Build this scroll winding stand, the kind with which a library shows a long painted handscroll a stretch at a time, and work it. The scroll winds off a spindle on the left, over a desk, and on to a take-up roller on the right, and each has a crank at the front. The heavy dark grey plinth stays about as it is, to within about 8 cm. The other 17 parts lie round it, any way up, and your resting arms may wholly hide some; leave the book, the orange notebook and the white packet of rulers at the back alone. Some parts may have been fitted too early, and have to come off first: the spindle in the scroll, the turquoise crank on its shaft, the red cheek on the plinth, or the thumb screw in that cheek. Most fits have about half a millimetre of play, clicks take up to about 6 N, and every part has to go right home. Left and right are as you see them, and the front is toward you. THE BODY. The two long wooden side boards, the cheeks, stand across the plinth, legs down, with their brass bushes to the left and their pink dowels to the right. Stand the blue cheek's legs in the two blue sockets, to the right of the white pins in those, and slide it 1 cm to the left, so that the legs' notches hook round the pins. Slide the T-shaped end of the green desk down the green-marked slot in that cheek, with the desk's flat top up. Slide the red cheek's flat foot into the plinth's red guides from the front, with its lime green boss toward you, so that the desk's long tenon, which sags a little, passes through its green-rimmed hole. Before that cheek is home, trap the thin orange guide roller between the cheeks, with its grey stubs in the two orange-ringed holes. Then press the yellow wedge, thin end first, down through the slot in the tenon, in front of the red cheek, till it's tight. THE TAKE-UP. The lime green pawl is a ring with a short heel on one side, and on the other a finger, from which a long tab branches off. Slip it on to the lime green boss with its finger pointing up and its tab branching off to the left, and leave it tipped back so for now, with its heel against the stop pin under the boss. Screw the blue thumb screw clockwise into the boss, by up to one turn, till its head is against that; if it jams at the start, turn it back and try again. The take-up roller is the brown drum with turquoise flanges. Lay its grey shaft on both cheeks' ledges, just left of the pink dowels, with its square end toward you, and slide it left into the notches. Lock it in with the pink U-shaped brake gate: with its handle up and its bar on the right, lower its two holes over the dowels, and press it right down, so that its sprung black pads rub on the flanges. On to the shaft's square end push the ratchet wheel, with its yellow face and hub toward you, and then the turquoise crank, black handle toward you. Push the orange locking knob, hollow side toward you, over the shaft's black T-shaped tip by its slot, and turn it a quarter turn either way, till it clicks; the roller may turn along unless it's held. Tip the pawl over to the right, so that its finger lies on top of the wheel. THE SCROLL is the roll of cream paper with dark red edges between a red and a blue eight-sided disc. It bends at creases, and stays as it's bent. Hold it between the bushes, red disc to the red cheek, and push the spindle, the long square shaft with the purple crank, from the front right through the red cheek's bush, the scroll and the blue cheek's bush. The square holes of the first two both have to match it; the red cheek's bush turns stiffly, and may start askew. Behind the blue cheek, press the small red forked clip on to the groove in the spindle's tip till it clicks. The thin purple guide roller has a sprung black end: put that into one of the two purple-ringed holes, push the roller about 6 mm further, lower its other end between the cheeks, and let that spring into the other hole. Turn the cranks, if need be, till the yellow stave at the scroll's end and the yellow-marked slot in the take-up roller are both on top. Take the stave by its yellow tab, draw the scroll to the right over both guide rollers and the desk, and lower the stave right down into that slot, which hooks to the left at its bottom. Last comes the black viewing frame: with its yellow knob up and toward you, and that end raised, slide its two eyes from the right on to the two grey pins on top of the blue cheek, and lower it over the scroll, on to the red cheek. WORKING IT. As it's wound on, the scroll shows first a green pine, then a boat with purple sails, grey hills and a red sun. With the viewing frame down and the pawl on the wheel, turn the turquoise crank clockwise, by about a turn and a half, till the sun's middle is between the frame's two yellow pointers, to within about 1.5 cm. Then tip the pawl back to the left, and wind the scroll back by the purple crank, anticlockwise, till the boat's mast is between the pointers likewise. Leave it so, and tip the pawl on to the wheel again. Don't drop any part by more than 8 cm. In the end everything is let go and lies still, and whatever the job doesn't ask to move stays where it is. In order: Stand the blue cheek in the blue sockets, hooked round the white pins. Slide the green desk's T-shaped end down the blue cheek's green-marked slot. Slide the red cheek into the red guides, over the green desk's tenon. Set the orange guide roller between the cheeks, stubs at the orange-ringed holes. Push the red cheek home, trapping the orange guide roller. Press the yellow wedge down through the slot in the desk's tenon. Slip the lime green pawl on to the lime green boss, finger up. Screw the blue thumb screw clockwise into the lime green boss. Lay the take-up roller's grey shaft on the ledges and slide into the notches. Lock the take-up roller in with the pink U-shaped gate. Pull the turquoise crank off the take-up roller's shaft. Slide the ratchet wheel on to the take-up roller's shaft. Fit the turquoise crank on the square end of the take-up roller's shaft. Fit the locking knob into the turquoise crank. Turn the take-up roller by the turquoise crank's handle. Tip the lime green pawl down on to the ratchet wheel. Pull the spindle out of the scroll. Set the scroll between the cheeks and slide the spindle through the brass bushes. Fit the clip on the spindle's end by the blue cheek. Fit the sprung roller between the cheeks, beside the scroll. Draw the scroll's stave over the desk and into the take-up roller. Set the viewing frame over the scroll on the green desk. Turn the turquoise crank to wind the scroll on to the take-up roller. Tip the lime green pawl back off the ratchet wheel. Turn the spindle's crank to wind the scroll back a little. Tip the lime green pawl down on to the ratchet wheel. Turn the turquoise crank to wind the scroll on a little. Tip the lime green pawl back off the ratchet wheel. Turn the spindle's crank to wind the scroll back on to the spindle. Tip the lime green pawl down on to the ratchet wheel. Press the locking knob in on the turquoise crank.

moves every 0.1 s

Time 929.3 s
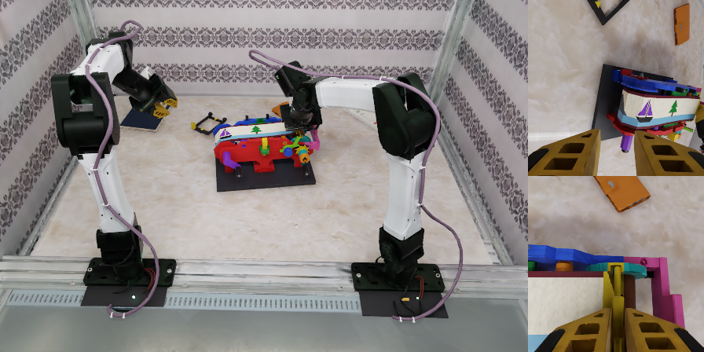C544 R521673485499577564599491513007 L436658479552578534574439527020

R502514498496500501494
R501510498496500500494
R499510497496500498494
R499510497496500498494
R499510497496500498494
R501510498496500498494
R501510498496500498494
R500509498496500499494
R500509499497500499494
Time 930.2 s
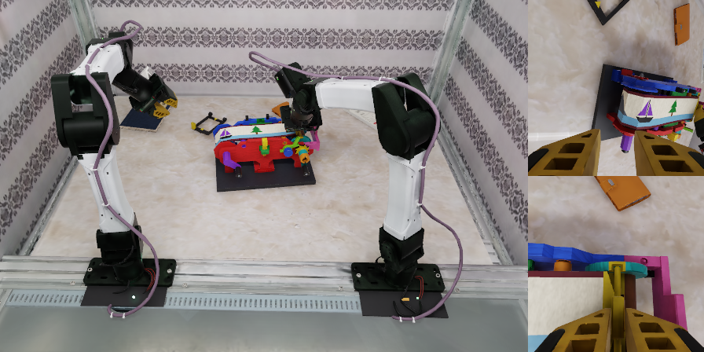C544 R521673485499577564599491513007 L436658479552578534574439527020

R500509498497500499494
R499508498
R500507498
R500505499
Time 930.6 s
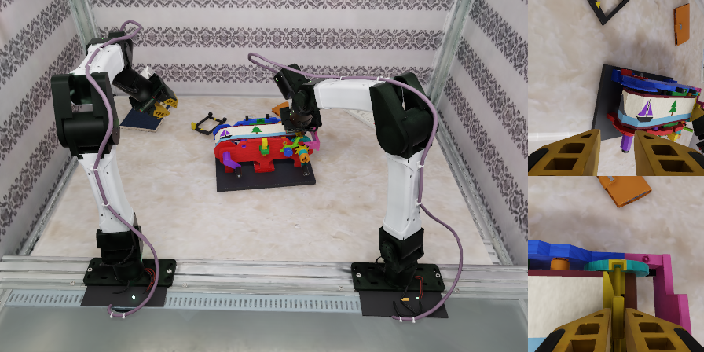C544 R521675485500578563599490513007 L436658479552578534574439527020

R500503499
R500502498
R500502499
hold
R500502499
R499501498
R499501498
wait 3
R502506498500500502494
R502510498500499504494
R502512498501499505494
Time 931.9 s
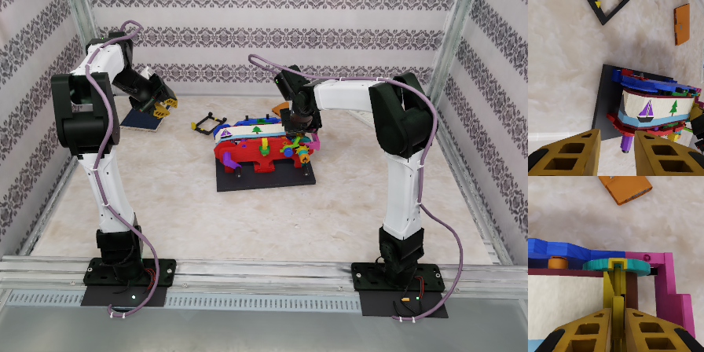C544 R521676485499578563599491513007 L436658479552578534574439527020

R501512496499499505494
R503513495497499503494
R505515494495499502494
R506517493494500502494
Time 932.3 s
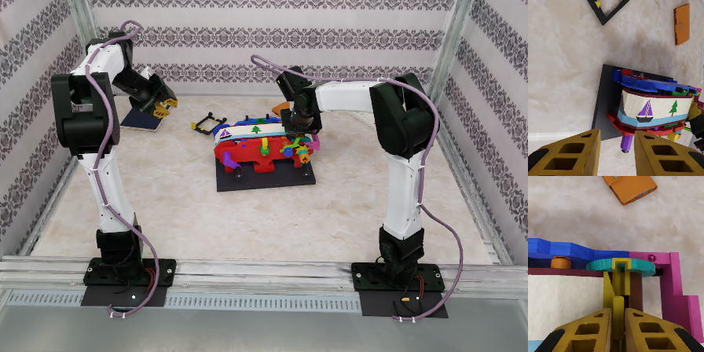C544 R521677485496578562599495513007 L436658479552578534574439527020

R506518492494499501494
R505517492493500499494
R505517492492500497494
R505517492494499495494
